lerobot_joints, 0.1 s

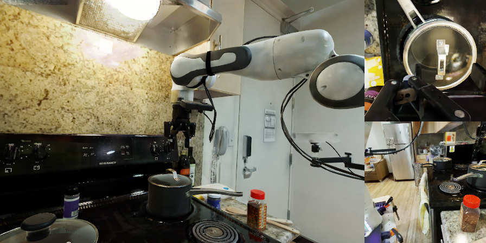R joints 2 29 -20 -63 8 93 10, 688 -143 249, 1 -2 -100, 41 91 -1, 70. Camera 348 503 336, 46 -89 2, -89 -46 5
{"j1.pos": 1.9, "j2.pos": 29.3, "j3.pos": -19.8, "j4.pos": -63.4, "j5.pos": 8.3, "j6.pos": 92.9, "j7.pos": 9.6, "grip.pos": 79}

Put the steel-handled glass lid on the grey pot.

{"done": true}
